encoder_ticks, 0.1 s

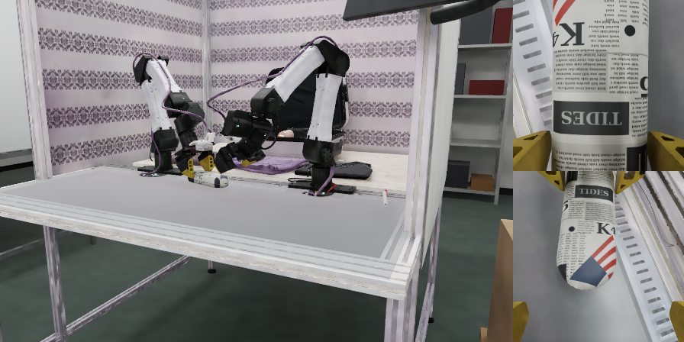R joints 145 81 40 -37 44 65, -136 -70 74, 27 66 -70, 95 -29 9, 91. L joints -114 66 27 -24 -4 -8, -99 76 34, -13 -43 -89, -95 30 -1, 60. Camera -1213 -687 312, 88 44 -20, 45 -89 0
3700,2969,2507,1627,2547,2788,91,749,2802,2356,1772,2004,1954,60

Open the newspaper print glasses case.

3730,2987,2455,1748,2636,2818,91,749,2802,2356,1772,2004,1954,54
